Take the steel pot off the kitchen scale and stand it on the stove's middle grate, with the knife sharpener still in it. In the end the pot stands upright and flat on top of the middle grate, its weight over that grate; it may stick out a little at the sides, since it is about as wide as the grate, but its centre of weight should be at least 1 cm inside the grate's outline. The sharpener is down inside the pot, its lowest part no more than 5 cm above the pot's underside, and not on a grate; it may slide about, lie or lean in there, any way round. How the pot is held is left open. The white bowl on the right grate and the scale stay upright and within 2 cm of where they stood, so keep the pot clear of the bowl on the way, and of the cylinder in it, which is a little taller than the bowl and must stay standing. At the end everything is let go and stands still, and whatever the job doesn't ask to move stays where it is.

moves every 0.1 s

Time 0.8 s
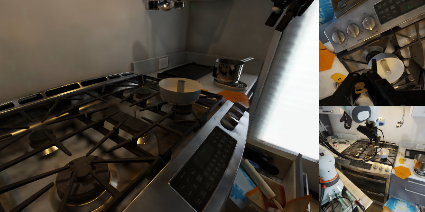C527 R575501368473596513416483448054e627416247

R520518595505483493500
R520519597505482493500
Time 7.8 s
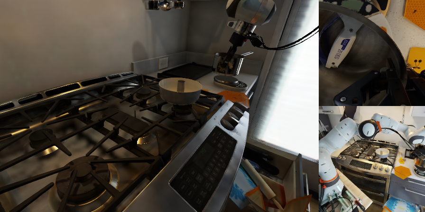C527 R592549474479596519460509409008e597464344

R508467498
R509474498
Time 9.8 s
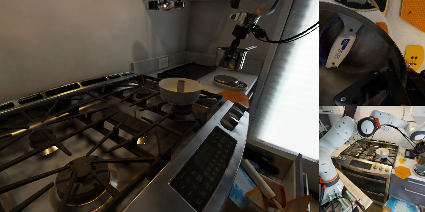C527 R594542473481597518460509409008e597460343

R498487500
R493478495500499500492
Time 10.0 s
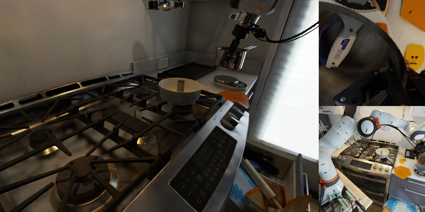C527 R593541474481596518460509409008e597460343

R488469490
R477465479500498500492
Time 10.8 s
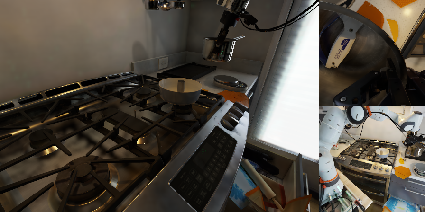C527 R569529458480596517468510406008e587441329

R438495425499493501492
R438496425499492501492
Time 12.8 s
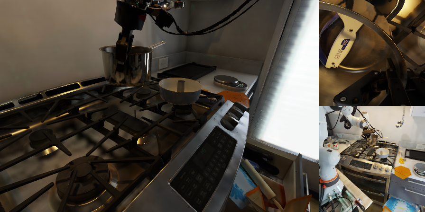C527 R471535368474596508502509400008e571424294

R482550488
R492546497
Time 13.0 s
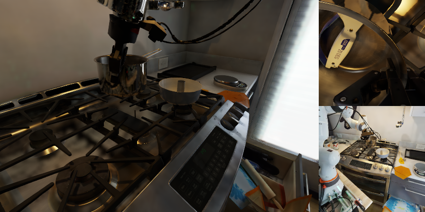C527 R469542365475596508502509400008e567426295

R497540502
R499529503
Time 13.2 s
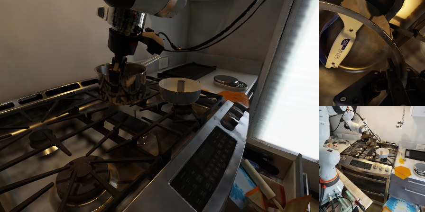C527 R468549365476597509502510400008e564429296

R499520502
R499513501
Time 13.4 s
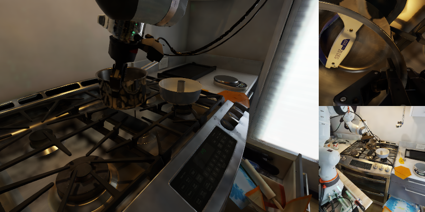C527 R468553366476597509502510401008e563430297

R499509501
R499508501
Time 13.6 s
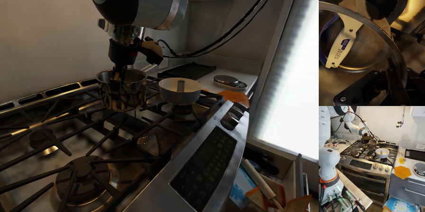C527 R468554366476597510502510401008e562431298

R499508501
R499509501
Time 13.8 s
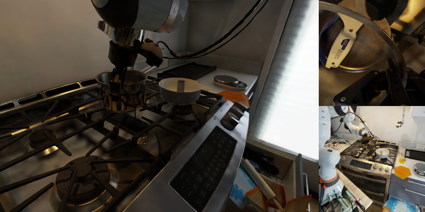C527 R468555366476597510502510401008e562432298

R500510501
R500510501
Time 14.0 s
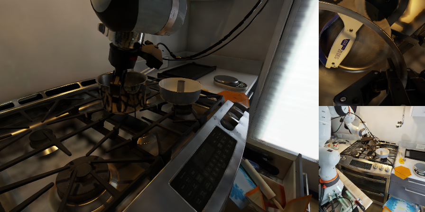C527 R468557366476597510502511401008e561432298

R500510501
R499507501
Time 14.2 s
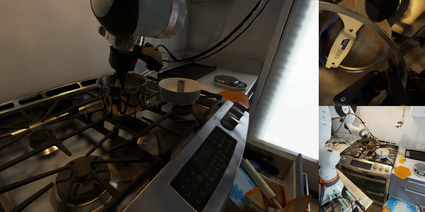C527 R468558366476597510502511401008e561433299

R499504501
R499502500
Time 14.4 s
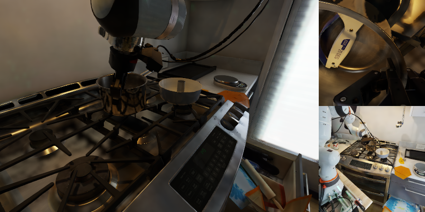C527 R468558366476597510502511401008e561433299

R500502500
R500502500
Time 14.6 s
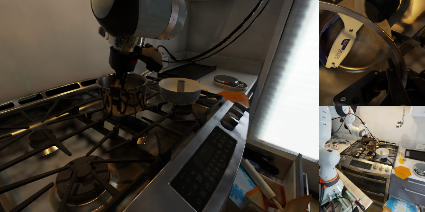C527 R468558366476597510501511401008e561433299

R500502500
R500502500
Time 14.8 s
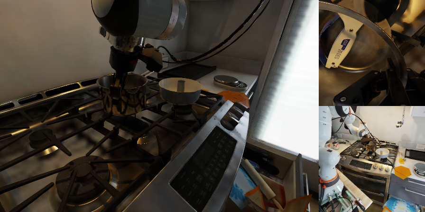C527 R468558366475596509501510400008e561433299

R500502500
R500502500
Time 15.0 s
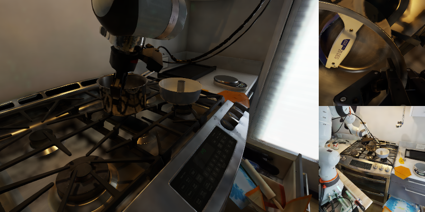C527 R468558366475596509501510400008e561433299

R500502500
R500503499
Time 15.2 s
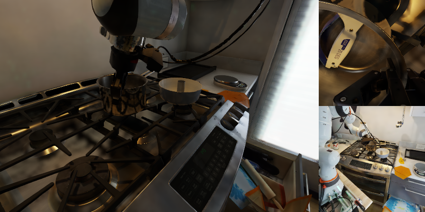C527 R468558366475596509501510400008e561433299

R500502500
R500502500500499500540
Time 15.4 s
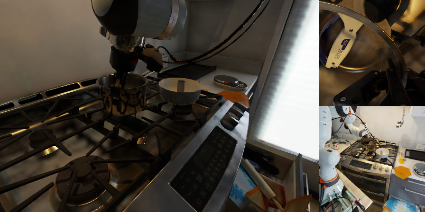C527 R468558366475596509502510400008e561433300

R500501500500499500540
R500501499499500499540
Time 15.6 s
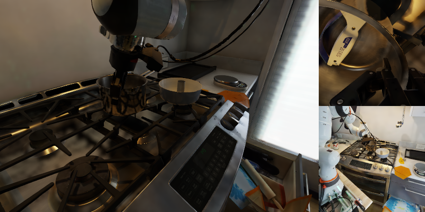C527 R468558367474596510502511401023e561433300

R502502498499500499536
R504498496499501499527
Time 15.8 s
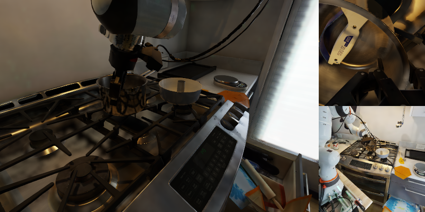C527 R467557367474596510502511401042e561433300

R506493495498501499517
R510481494498501499508
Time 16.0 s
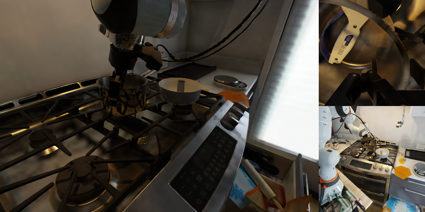C527 R467557367473596510502511401055e561433299

R513469493
R519455489498501498500
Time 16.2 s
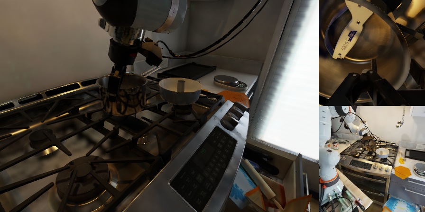C527 R466552368472595510502511401055e563431299

R525445486498501497500
R536442480498501496500
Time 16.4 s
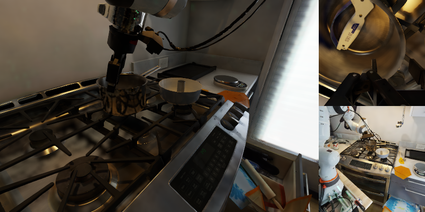C527 R467544367471595510502511401055e567427296

R545444476498501495500
R550456472498501495500
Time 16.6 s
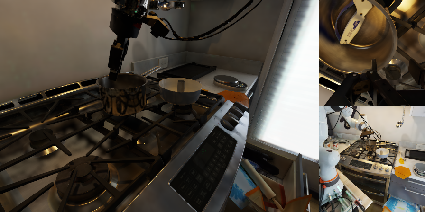C527 R470535365471595509503511401055e572423293

R552468470498502495500
R548481472499502495500
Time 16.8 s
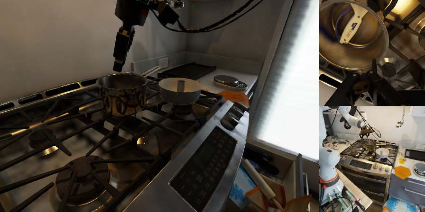C527 R474529362470595509504511401055e578419290

R544490475499503495500
R535498481499503495500
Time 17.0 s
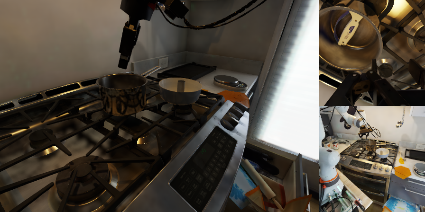C527 R478526360471595509504511401055e581417287

R527502487499503495500
R522504491499503495500
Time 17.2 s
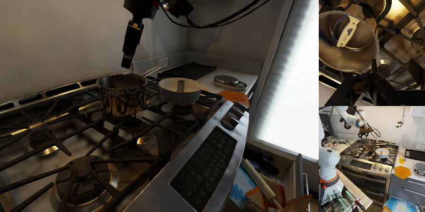C527 R480526359471595509504511401055e583416286

R518505493499503495500
R517505494499503495500
